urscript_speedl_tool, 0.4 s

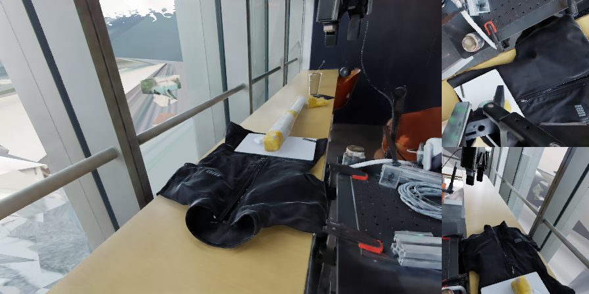R 249 18 492, 5 100 7, -78 8 -62, 88. Camera 408, -4 42 91, 100 9 0

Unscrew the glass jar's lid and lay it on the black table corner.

speedl(in_tool([-0.078, -0.100, 0.164, -0.04, 0.07, 1.31]), a=5)
rq_move(0)
